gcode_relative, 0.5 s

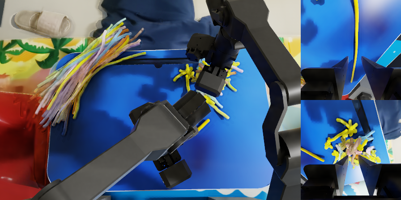R 398 -146 52, -8 1 -100, 90 -43 -8, 25. L 200 5 55, -2 1 -100, -88 -48 1, 33. Camera 130 9 708, 28 2 -96, 1 -100 -2

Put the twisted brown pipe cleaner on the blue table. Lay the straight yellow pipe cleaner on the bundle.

T1 G91 G1 X0.2 Y0.1 Z-0.7 A0.0 B-0.1 C0.0 S24.8
T2 G91 G1 X-1.2 Y-2.4 Z-34.1 A0.2 B-0.2 C-0.4 S36.0
